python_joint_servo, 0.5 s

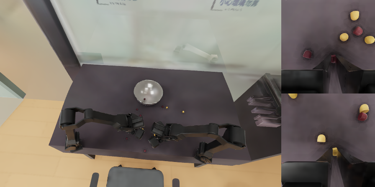R joints 11 86 37 -26 11 36, 104 -134 14, 26 19 -95, 60 -80 1, 6. L joints -8 106 60 -30 -14 -45, 140 49 14, 30 -15 -94, -46 -89 -1, 6. Camera -193 -19 936, 56 3 -83, 8 -100 1
right.servo_j([0.186, 1.504, 0.645, -0.451, 0.200, 0.626])
right.gripper.move(0.006)
left.servo_j([-0.134, 1.856, 1.042, -0.528, -0.247, -0.780])
left.gripper.move(0.006)

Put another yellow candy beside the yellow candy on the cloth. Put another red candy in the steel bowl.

right.servo_j([-0.049, 1.333, 0.656, -0.617, 0.148, 0.481])
right.gripper.move(0.008)
left.servo_j([-0.070, 1.815, 1.238, -0.746, -0.234, -0.743])
left.gripper.move(0.007)
